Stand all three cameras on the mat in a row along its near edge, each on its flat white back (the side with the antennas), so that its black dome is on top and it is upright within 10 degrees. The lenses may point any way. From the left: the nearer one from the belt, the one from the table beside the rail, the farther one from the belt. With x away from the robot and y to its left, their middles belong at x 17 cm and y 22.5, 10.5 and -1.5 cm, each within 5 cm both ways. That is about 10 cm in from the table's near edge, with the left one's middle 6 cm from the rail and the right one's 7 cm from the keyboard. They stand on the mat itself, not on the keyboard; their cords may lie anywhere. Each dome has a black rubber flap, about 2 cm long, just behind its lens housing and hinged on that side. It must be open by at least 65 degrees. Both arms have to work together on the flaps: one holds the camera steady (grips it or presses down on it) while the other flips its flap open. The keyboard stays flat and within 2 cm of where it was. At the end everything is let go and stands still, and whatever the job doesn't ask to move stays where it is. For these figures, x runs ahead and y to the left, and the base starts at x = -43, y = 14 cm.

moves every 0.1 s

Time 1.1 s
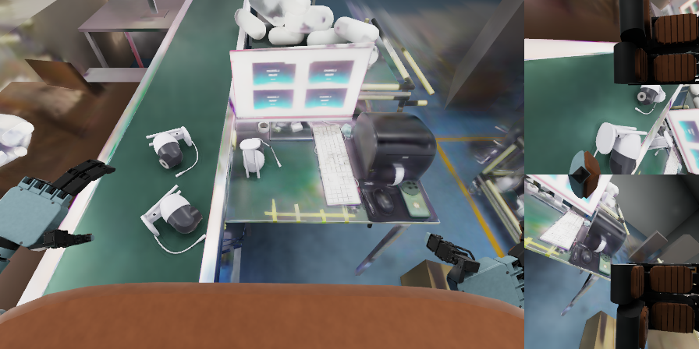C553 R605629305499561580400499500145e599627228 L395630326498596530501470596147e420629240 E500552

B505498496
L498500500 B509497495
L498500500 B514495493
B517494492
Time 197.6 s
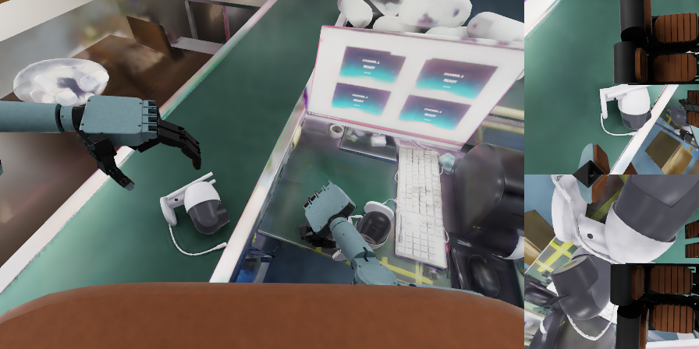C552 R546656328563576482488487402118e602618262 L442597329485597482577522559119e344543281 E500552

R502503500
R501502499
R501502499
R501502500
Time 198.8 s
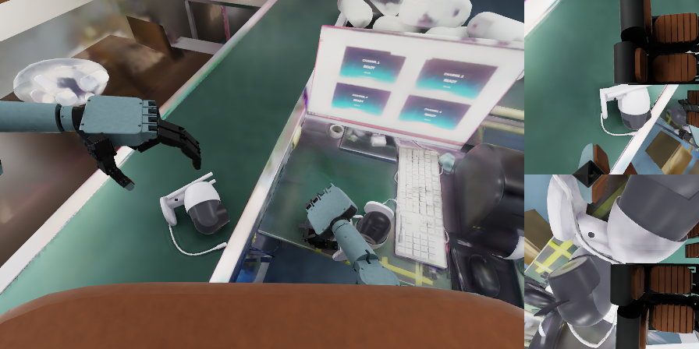C552 R548659327563576482488486402118e604618261 L442597329485597482577522559119e344543281 E500552

hold
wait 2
R499501501500500500479
R499502501500500500479
R500502501
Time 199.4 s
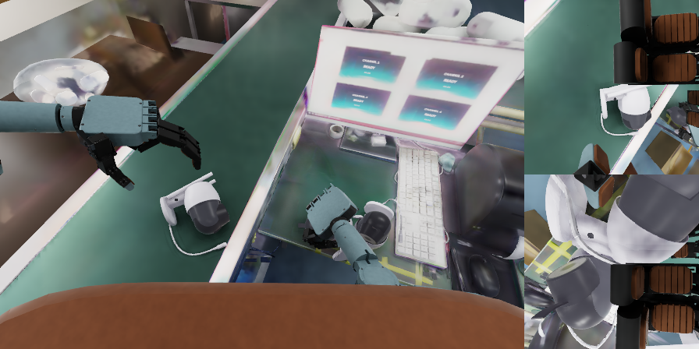C552 R548659327563576482488486402093e604618261 L442597329485597482577522559119e344543281 E500552

R499502501500500500481
R499502502500500500480
R500502502
R500501501500500500460
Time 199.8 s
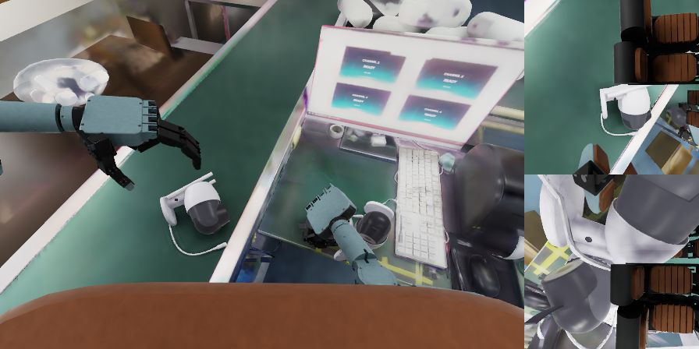C552 R548660328562576481487486402082e604618262 L442597329485597482577522559119e344543281 E500552

R500500500500500500460
R500500500500500500460
R500500500500500500460
R500500500500500500460
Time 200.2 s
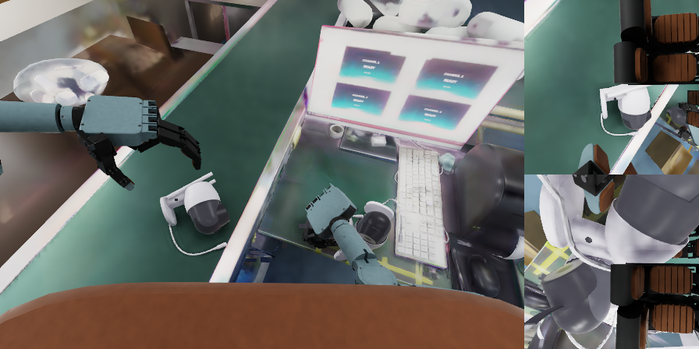C552 R548660328562576481487486402082e603618262 L442597329485597482577522559119e344543281 E500552

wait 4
R498498502
R497495504
R497494506
R496495507
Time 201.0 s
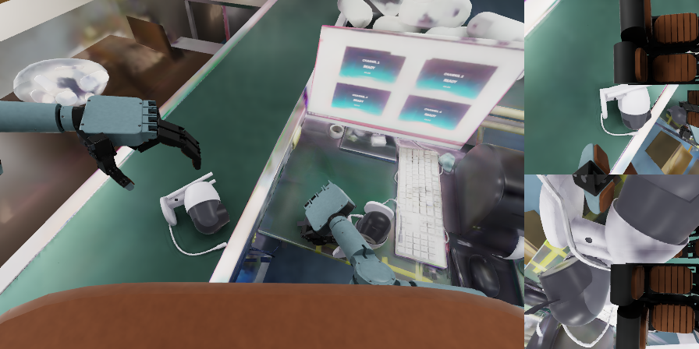C552 R546658330562576481488486402082e602618263 L442597329485597482577522559119e344543281 E500552

R497497506
R498498505
R499499504
R499499503
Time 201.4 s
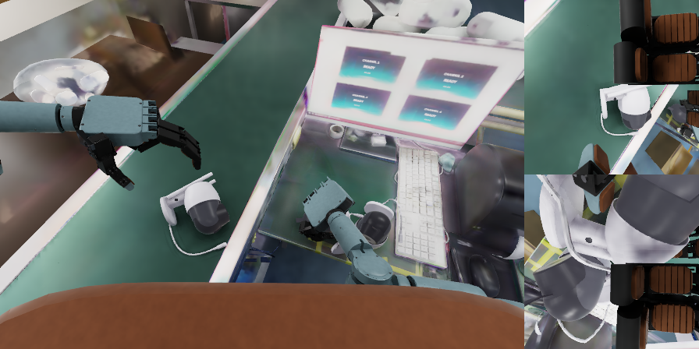C552 R546658331562576481488486402082e601617265 L442597329485597482577522559119e344543281 E500552

R499499503
R499499503
R499499502
R499499502
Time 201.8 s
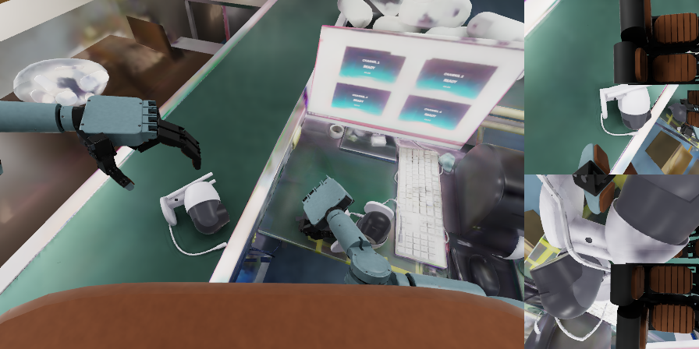C552 R545657333562576481488486402082e601617265 L442597329485597482577522559119e344543281 E500552

R499500502
R499500502
R499499502
R499499502
